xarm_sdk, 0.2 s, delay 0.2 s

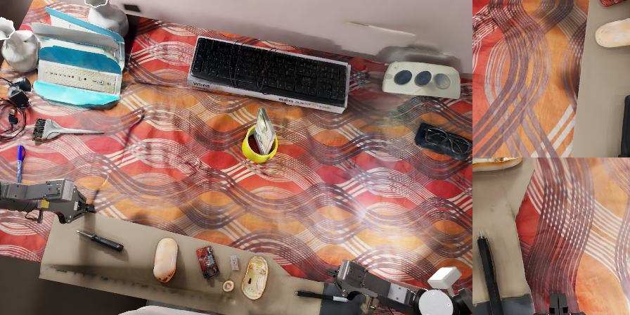R 191 -280 10, 15 52 -84, 97 -26 1, 0. L 241 349 9, 11 -58 -81, -98 -18 -1, 0. Camera 156 18 850, 33 -1 -95, 17 -98 7
right.set_servo_cartesian([191.2, -280.0, 10.5, 179.2, -32.7, 75.6])
right.set_gripper_position(0)
left.set_servo_cartesian([240.7, 348.9, 9.4, -179.6, -36.1, -80.1])
left.set_gripper_position(0)

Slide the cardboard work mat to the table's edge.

right.set_servo_cartesian([189.8, -279.6, 29.8, 179.6, -32.7, 75.5])
left.set_servo_cartesian([239.3, 348.1, 28.9, -180.3, -36.0, -79.9])
